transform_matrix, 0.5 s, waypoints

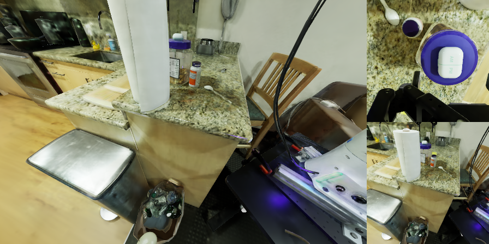R 625 307 259, 0 1 -100, 46 89 0, 87. Camera 96 574 240, 64 -38 -66, -46 -88 6
matrix: -0.888 0.461 -0.004 0.625 0.461 0.888 0.007 0.307 0.007 0.005 -1.000 0.259; gripper: 0.087

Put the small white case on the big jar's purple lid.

matrix: -0.889 0.458 -0.007 0.624 0.458 0.889 0.003 0.308 0.008 -0.001 -1.000 0.257
